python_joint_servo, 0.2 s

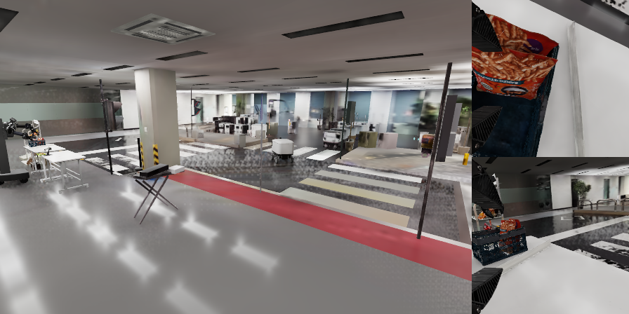R joints 58 -60 -43 -96 -133 60 22, 318 -366 293, 62 74 -27, -22 -17 -96, 76. L joints -75 70 -76 -98 20 41 -56, 530 371 254, 27 -21 -94, -92 -35 -19, 70. Camera -1186 -7449 1100, 77 60 -22, 62 -79 0
right.servo_j([1.014, -1.053, -0.754, -1.675, -2.328, 1.044, 0.377])
right.gripper.move(0.076)
left.servo_j([-1.303, 1.226, -1.325, -1.714, 0.357, 0.718, -0.980])
left.gripper.move(0.070)

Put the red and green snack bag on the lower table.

right.servo_j([0.914, -1.274, -0.605, -1.687, -2.333, 1.023, 0.451])
left.servo_j([-1.396, 0.978, -1.409, -1.495, 0.037, 0.731, -1.265])
left.gripper.move(0.071)
